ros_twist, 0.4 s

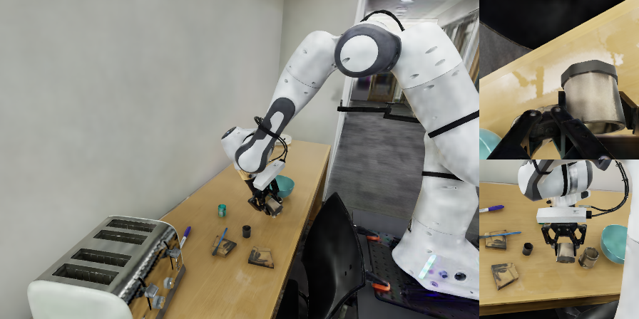R 470 -110 81, -45 -24 -86, 32 86 -40, 56. Camera 240 706 607, 39 -85 -37, -90 -43 2

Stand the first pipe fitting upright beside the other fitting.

twist: {linear: {x: 0.012, y: -0.020, z: 0.003}, angular: {x: -0.33, y: -0.43, z: -0.43}}
gripper: {position: 0.016}
